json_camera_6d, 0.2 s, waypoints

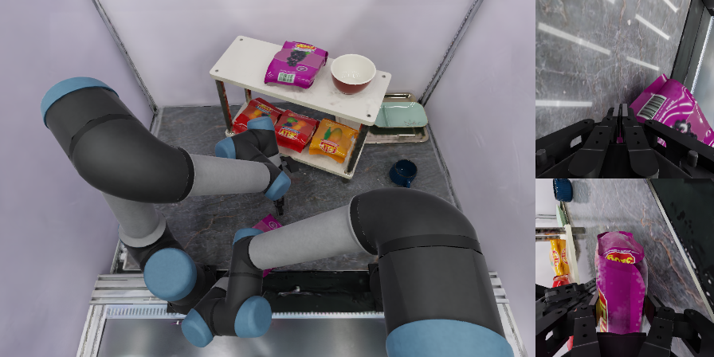R -21 223 867, 46 -36 81, -30 80 52, 44. L 40 103 961, 22 91 35, 20 31 -93, 1. Camera 947, -5 -50 -86
{"right": {"position": [-0.021, 0.223, 0.867], "rotation": [0.837, 0.482, -0.258, -0.300, 0.799, 0.520], "gripper": 0.044}, "left": {"position": [0.040, 0.103, 0.961], "rotation": [0.956, -0.269, 0.114, 0.198, 0.309, -0.930], "gripper": 0.001}}

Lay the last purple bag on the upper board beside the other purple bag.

{"right": {"position": [-0.026, 0.214, 0.841], "rotation": [0.835, 0.486, -0.257, -0.306, 0.800, 0.516], "gripper": 0.004}, "left": {"position": [0.020, 0.068, 0.973], "rotation": [0.956, -0.273, 0.108, 0.194, 0.312, -0.930], "gripper": 0.000}}
